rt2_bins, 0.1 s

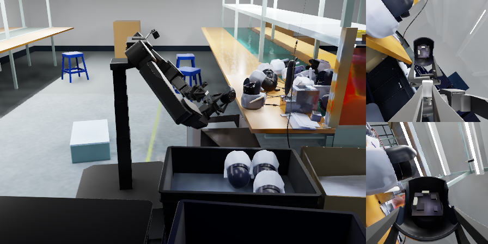R 587 -153 93, 82 12 56, -51 -28 81, 69. L 510 19 77, 48 -84 24, -57 -10 81, 12. Base. Camera 99 -2050 658, 12 93 -34, 99 -13 0

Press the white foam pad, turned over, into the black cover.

0 125 136 127 113 122 131 110 128 119 128 127 130 126 243 128 128 128
